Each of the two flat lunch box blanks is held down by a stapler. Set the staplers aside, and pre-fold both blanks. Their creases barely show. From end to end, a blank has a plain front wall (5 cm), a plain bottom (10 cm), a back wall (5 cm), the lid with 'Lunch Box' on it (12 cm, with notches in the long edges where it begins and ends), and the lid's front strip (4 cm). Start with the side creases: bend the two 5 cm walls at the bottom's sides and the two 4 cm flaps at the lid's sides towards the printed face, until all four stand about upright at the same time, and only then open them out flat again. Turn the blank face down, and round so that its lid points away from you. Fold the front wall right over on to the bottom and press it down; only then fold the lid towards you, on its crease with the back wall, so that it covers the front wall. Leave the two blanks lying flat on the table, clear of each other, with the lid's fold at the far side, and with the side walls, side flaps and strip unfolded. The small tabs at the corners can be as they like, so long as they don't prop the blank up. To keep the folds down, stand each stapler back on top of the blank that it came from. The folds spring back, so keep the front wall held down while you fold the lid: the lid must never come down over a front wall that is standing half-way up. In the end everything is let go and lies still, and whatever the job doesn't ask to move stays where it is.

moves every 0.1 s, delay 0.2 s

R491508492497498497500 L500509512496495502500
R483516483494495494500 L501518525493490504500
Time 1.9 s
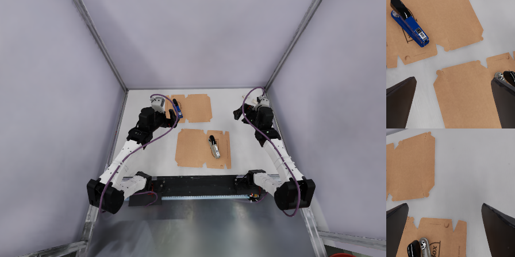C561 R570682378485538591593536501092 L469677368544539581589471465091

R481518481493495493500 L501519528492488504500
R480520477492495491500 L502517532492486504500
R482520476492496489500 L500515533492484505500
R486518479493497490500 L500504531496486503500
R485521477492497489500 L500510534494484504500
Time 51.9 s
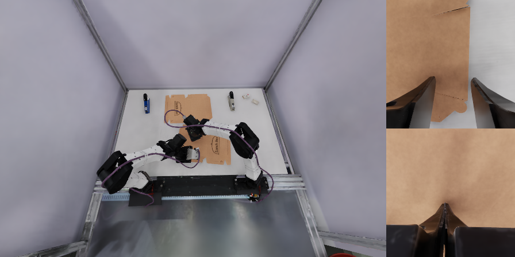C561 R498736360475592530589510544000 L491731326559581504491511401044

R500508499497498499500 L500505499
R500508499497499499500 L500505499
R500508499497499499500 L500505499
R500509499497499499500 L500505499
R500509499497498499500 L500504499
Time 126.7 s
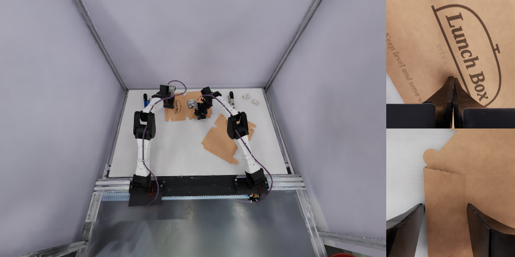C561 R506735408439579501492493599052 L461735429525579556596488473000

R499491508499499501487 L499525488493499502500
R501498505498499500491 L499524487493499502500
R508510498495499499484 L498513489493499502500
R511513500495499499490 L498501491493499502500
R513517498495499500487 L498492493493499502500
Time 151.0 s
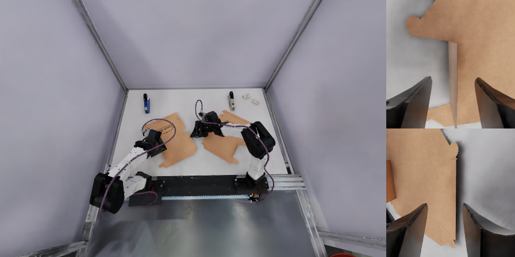C561 R499728363424562522565569531045 L446729338494589545588483545053

R499496503
R499496502
R499496502
R499496502
R499496502
R500496502
R499496502
R500497502
R499497502
R500497502
R500497502
R500498502
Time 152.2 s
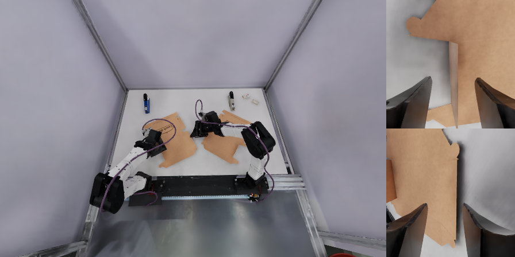C561 R498728363424561522565569531045 L446729338494589545588483544053

hold
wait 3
R500505501
R500510502
R500513502499500500495 L500507500500499499485
R500516502499500500495 L498515500500499499485
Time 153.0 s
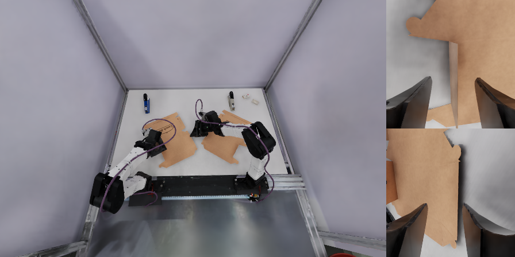C561 R498727364424561523565569532045 L446729338494589545588483544053

R499521500 L500519501500499499488
R499526498 L502520503
R497529495497500498500 L508514507
R497530493497500498500 L511508511503499498500
R494527490497500498500 L511505510503499498500
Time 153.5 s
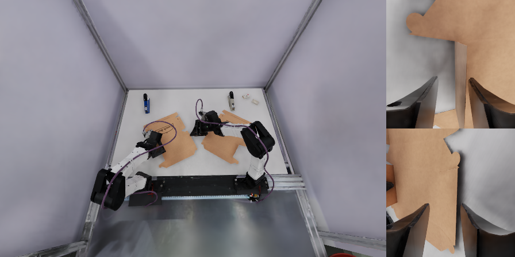C561 R498727365423559524564569533040 L446734336493590543589486544037

R491524487497500498500 L507503509503499499500
R486522482496499498500 L505502507503498498500
R484521480496499497500 L503502506502498498500
R484521480496499497500 L502502504502498498500
R485520482496500497500 L502503503
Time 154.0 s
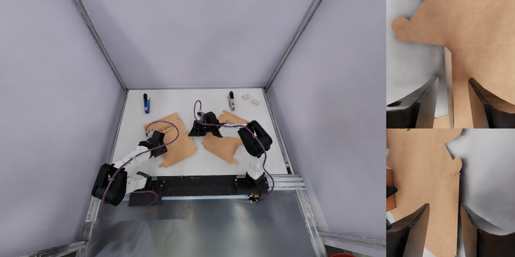C561 R494729365423558526564570533040 L448735338494590544589485543037

R484519484497500494500 L502503503
R483519485499499491500 L502503503
R484519487501498485500 L501503501
R488521488502498479500 L500503500
R497525489502498473500 L500503498
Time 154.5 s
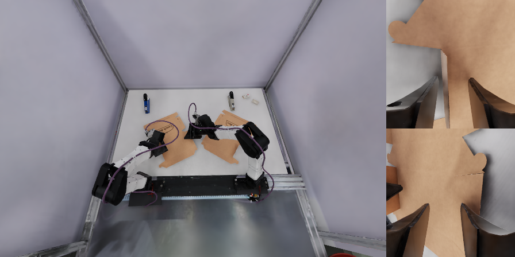C561 R487729361424560525565568534040 L449735340494589545588483544037

R504531489503498469500 L499503497
R511535488503498466500 L499503496498500501500
R515538488503498464500 L498503496498500502500
R517538488503499463494 L497503496497500504494
R518536489504499462494 L496503495496500506494
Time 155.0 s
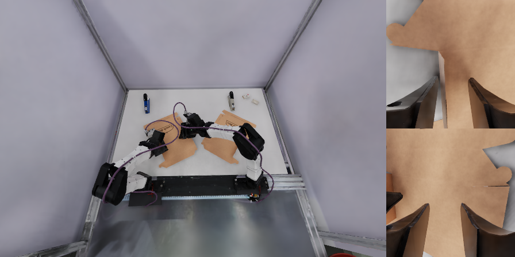C561 R480726361435570530575553540040 L449735340495589546588482544037

R520532489504499463493 L495501495495500508493
R522529489504499465500 L495497495494500508500
R525522491503499470494 L493489494494500509500
R526517492502500474500 L491484492494500509500
R527517494501500479486 L489484491495500508490
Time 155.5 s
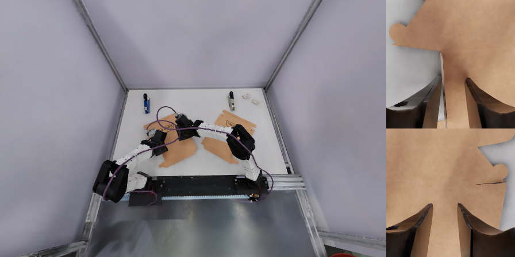C561 R479728360461584537587521544031 L448735340490589544589489544029

R525518495500499482489 L489484495497499507490
R522522494499499485475 L491487498499499505474
R518521493498498487482 L492488499500499504480
R514520494498498490490 L494488502501500503489
R512519494498498491500 L495488503501500503500
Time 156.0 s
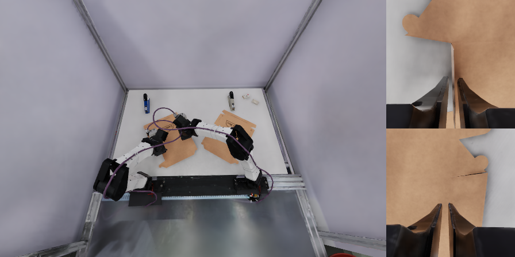C561 R484727360473587540590508543005 L447734337484591538590497544007

R508518488498504491500 L491486506502505503500
R506517481498510491500 L485485507502511502500
R504515475498515492500 L481486509502517502499
R501512471498519494500 L480488508502520501499
R501512472498521495500 L485493507501524501499
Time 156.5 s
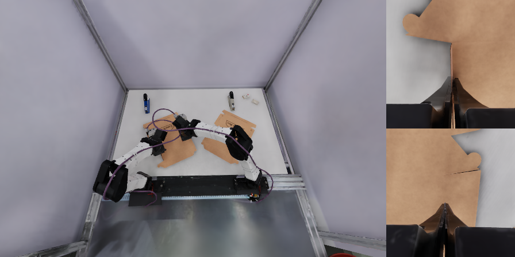C561 R485728359477588541591505540000 L444733338484591538591498541002

R502512476498522495500 L490496506501524500499
R505514483498518495500 L495498504500521500499
R506515485498516494500 L497499504501518499499
R508515486499514494500 L498498505501516499499
R507514486499513494500 L497498505502515498499
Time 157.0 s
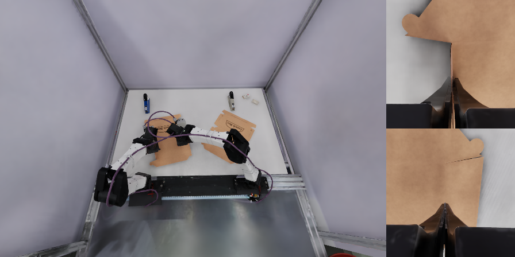C561 R481728350485589543597506522000 L438731339490591541597500523002

R506514485499511494500 L497498505502514499499
R507514488499509494500 L499498505502512498499
R507515490499508494500 L501499504502510498499
R507516491499508493500 L502500504502509498499
R507514492499506493521 L502499503502507498520
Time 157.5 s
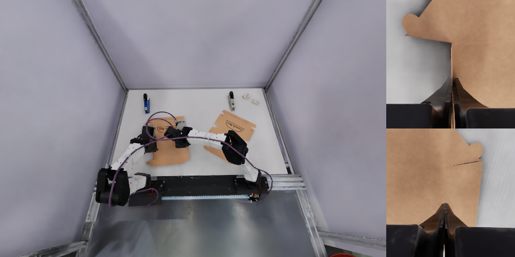C561 R480728347490589544599506510000 L436731340496591541599500511002

R507512493500504493521 L502498503502506499520
R510512494500502493518 L502497503502504499518
R510512495500502493500 L502498503502503498500
R509512496500501494500 L502498503502503498500
R509512495500501494500 L502498503502503498500
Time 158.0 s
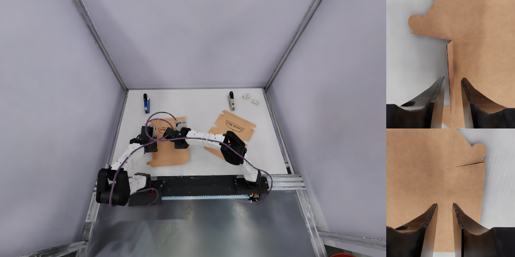C561 R480728345492589544600506505020 L436731341497591541600500506021

R509512495500501494500 L502498503502502498500
R509512495500501494500 L502498502
R508511496499501495500 L502498501
R507508498499500496500
R505504499
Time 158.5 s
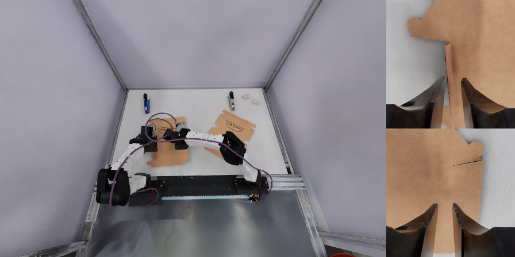C561 R481730345495589545600503505020 L436731341499591542600499505021

R503501500
hold
hold
R502492502500499502505 L497499500499497500479
R503484505499497505505 L494499500499495500479
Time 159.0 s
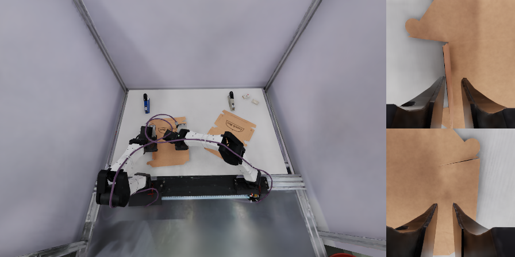C561 R482731344497590544600501504020 L436730341500590543600498504021

R503476507499496507508 L495498500499495500487
R499464510500495511505 L497499500499496501500
R499460510501496521507 L501486500
R501464508502497528505 L503473500
R505471504502498532508 L505461501
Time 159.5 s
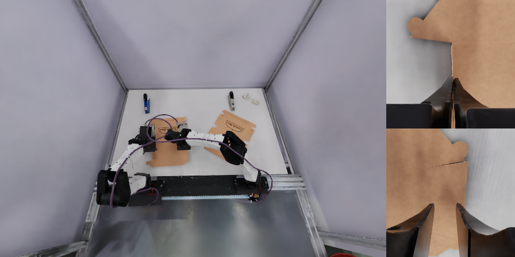C561 R485730345498590543600500506030 L435730341499590543600498506002

R499473507503498536505 L507453501
R492473509504498539507 L510455498
R490472510505498541505 L512459494497498501499
R488470510506497541507 L513461493496497502499
R487468510506497541500 L513461494496497502499
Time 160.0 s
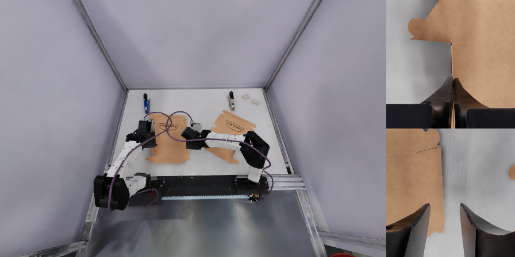C561 R496728344480588544598521503039 L438718344500589545600496506002

R481472510507497537500 L503485494497496502499
R477476509507497533500 L492510493496496502499
R475480508506497530500 L482532491495496503499
R476482507506497528500 L480538493497497503499
R477484508505497523500 L485532500
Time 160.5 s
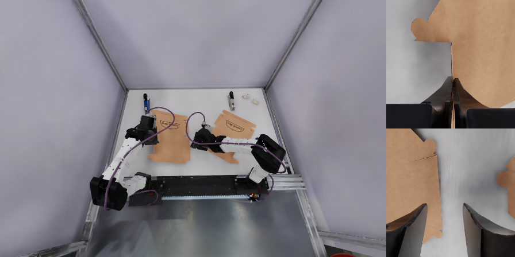C561 R501730346455576547586551501045 L442710343501590543600496507002

R477486509505497519500 L491527506504501501499
R477489508505497515500 L495522509505502500499
R481494505504497512500 L497519509504501500499
R484495503503497510500 L498515509504501500499
R486491504502497510500 L499509508503501500499
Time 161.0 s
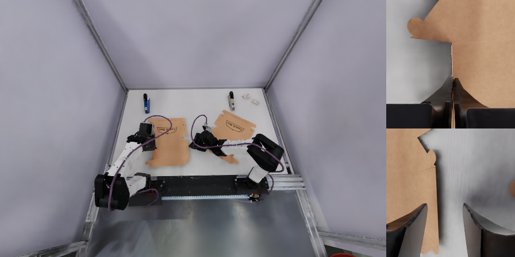C561 R498732346445567549578562503045 L436724339497592540600499509002

R488492503502497508500 L499509506
R490494502501497507500 L500509505
R490496501501497507500 L500511504
R491497501501497507500 L500511503
R491500500501497506500 L500508503
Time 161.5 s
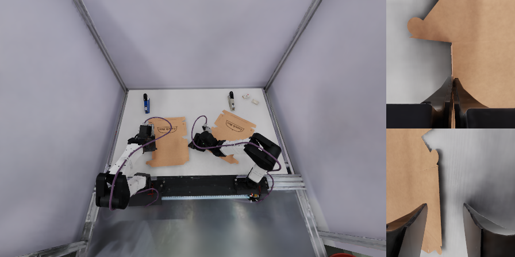C561 R497732347443565550576565503045 L435727341498590543600498509002

R492503499500497505500 L500504503
R493504498500497504500 L500502502
R495504497499497503500 L500502502
R497504496499496502500 L500502501
R498504495499496501500 L500502501
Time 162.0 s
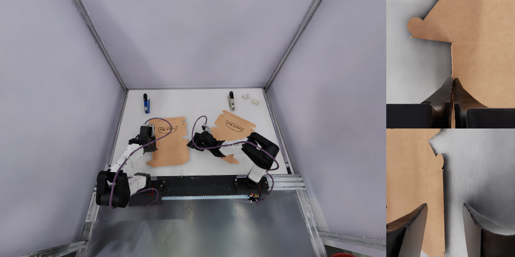C561 R495732349441561552574568504045 L435729341498590543600498508002

R499504495499496501500
R498504495499496501500
R499504495498496501500
R499504496498497500500
R501504496
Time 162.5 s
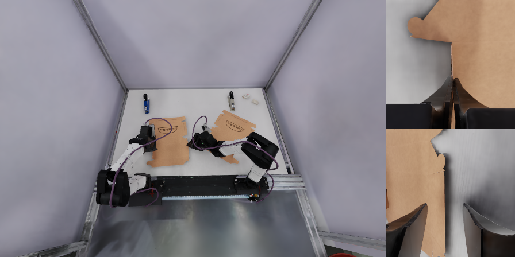C561 R494732349439560552572569505045 L435730341498590543600498508002

R501504496
R502504497
R498508497
R493511497
R486512497499499498494
R482512495499499497495
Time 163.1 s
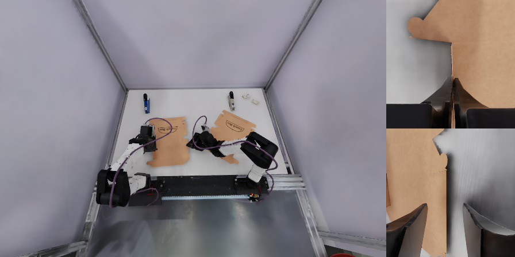C561 R493732349437559551571570506045 L435730341498590543600498508002

R486512494498500496500
R489509494498501495500
R493509496498502495500
R493508497498502494500
R495508497498502495500
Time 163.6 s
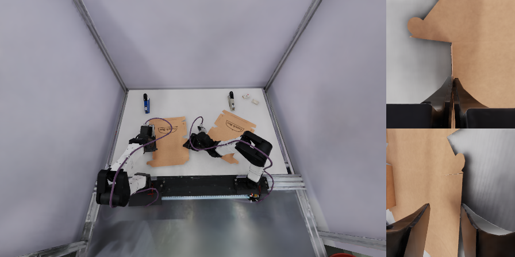C561 R487732348434557549569572508039 L435730341498590543600498508002

R495508497498502495500
R495507497498502495500
R493506497498502495500
R493506497498502495500
R495506498498502495500
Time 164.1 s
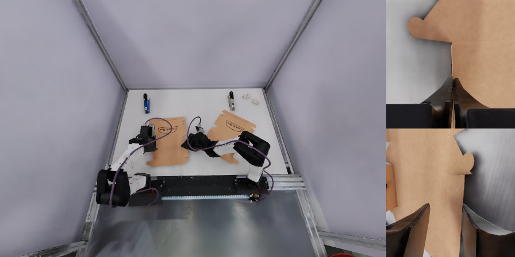C561 R484732347435557549569572508039 L435730341498590543600498508002

R498506498499502495500
R500506499499502496500
R501506499499503496500
R501506499499503496500
R501506499499502496500
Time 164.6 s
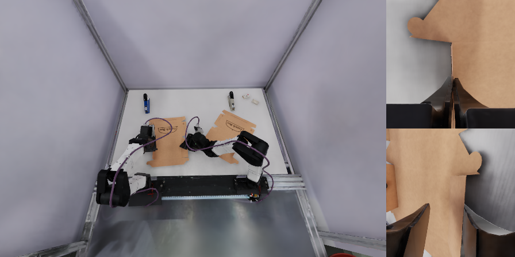C561 R482732347435558549570571508039 L435730341498590543600498508002

R501506499499502496500
R501506499499502496500
R495506498499502490500
R489507498498501485500
R488508498498500478500
R493508498498500474500
R501509499498500471500
R506509499499500469500
R508508499499500468500
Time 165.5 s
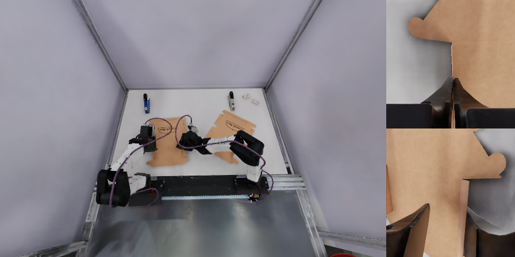C561 R477733347443568546579560508039 L435730341498590543600498508002

R510508499500500468500
R511507499500501468494
R513506499501501468494
R514502499501501471493
R513498499502501473500
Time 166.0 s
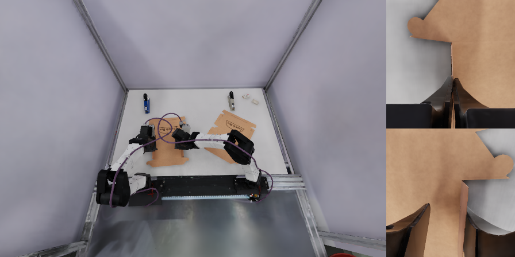C561 R475735347468584543594532509036 L435730341498590543600499509002

R516492499502501479493
R517487499503501482495
R516486499503501488500
R512484502504502492489
R507483506506502496489
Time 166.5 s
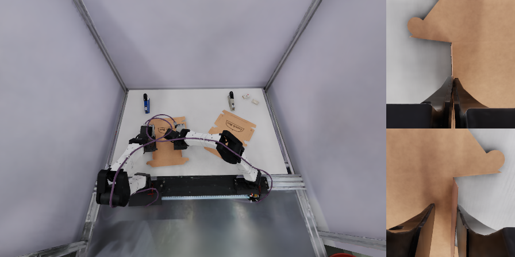C561 R478736346490591540599507510027 L435730341498590543600498508002

R504483507506502497476
R502484508506502499483
R501484508506502499491
R501484509507502499500 L497500500
R502484506506503499500 L498500500500501502500
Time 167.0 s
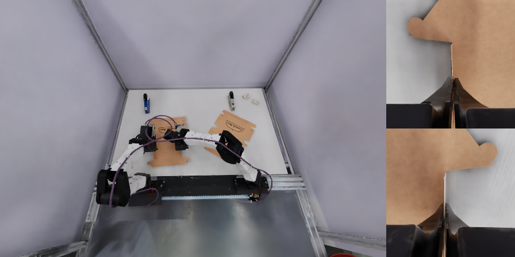C561 R480736345494592539599502510002 L436730341500590543600496508002

R503484503507505499500 L499500500500503502500
R504484501506506499499 L500500500500504502500
R505484500506506499499 L500500500500505502500
R504484502506505499514 L500499500500504501514
R504483503506504500511 L499499500500502501511
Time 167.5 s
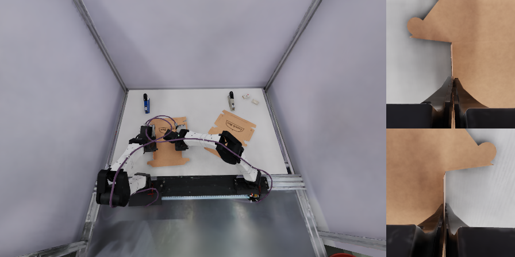C561 R480736344495592539600502508001 L436730341500590543600496507002

R503483505506503500521 L500498500500502501522
R499482505505503502511 L501497500500501501512
R498482505505503502509 L501498500500501501509
R495482505505502504500 L500498500
R494482505505502504500
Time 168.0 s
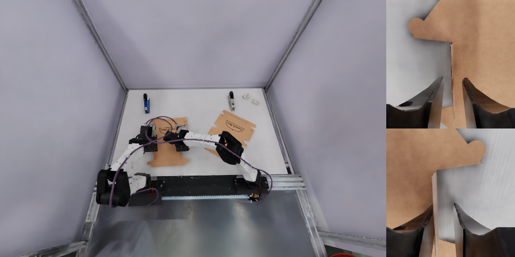C561 R483736343500591540600497506023 L436730341501590543600497504024

R494482505505502504500
R494483505505502504500
R494483505504502504500
R494484505503502504500
R494486504503501504500
R496491503502501503500
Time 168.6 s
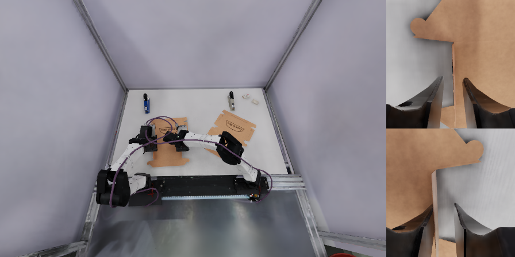C561 R483734343500591542600497505023 L436730341500591542600498505024

R498497501
R499502500
R499504499
R499504499
R499504499
